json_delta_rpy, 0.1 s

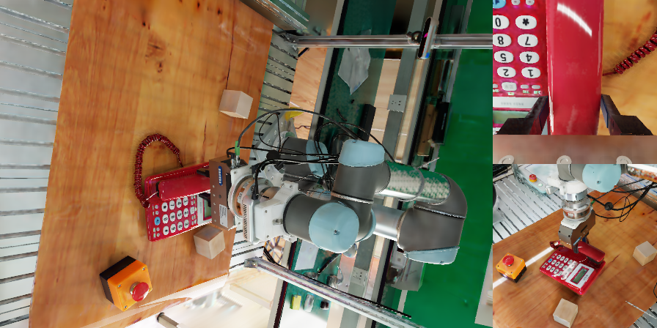R 468 85 95, -16 1 -99, 26 -97 -5, 48. Camera 1078 -49 643, -81 9 -58, -58 -17 79

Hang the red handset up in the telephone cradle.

{"arm": {"grip": 0.04}}
